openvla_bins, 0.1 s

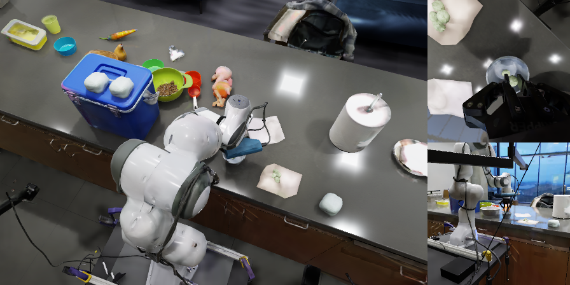R 81 42 1220, 0 51 86, -97 21 -12, 24. Camera 1141, 0 -52 -86

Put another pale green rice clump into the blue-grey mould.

128 131 132 128 128 128 72
